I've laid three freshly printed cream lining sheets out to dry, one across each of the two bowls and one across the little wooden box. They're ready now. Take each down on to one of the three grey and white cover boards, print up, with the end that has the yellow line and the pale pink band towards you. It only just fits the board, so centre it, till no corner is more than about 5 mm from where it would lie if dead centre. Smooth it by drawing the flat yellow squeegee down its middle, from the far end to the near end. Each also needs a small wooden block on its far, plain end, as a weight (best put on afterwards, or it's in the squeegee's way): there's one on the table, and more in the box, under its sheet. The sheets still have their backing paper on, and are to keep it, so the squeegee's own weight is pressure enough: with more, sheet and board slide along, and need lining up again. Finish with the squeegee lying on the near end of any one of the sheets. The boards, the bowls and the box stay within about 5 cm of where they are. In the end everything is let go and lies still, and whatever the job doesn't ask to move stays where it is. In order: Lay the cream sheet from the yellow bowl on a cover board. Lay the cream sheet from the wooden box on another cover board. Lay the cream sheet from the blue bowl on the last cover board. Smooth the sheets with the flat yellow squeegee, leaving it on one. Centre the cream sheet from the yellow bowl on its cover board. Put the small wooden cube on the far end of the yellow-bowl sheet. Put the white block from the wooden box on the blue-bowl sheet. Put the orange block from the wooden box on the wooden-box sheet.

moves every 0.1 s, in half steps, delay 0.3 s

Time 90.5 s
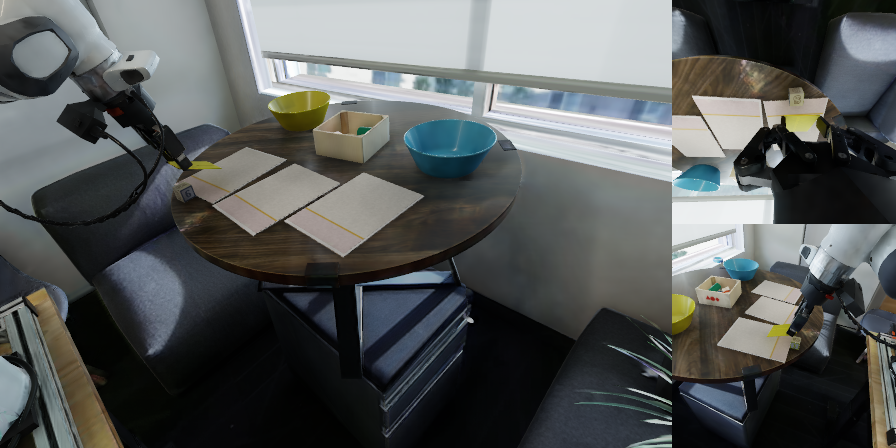C536 R411573418521595522426500568059e348451319

R582502509495500507490
R585506512495498507490
R588506511494498505490
R599504512494498505490
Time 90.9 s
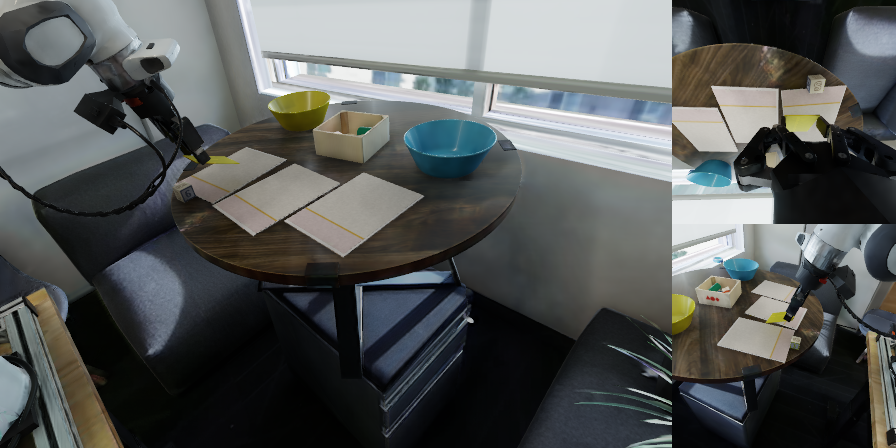C536 R424571416520596521428500570059e352451320

R583504511494498505490
R588506511494498505490
R591506511494498505490
R601504511494500505490
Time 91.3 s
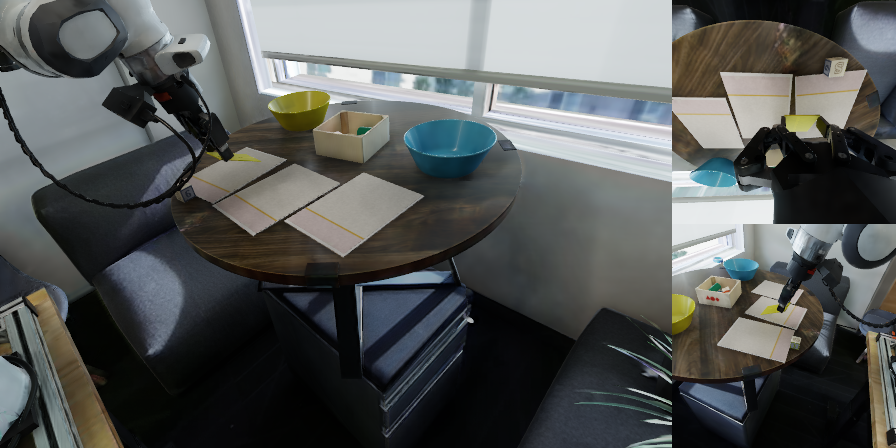C536 R434571417519596520429500570059e358451324

R586504510495500504490
R589504510494498505490
R591506511494498505490
R593504510494498505490
